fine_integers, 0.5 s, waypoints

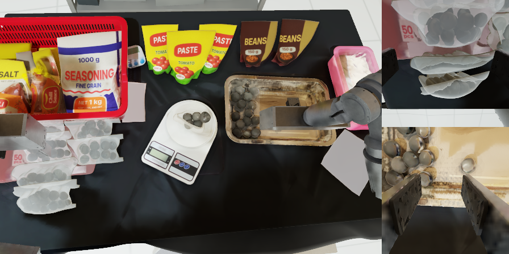R 520 -207 111, 27 -2 -96, -6 -100 0, 39. L 481 419 135, 1 0 -100, -1 -100 0, 94. Camera 285 101 784, 34 -10 -94, -9 -99 8
52027,-20682,11065,31039,-920,4218,3937,48083,41940,13464,31391,-204,140,9391

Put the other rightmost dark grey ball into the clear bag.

51669,-25898,7109,31207,155,3801,4008,48066,41947,13463,31385,-214,155,9391
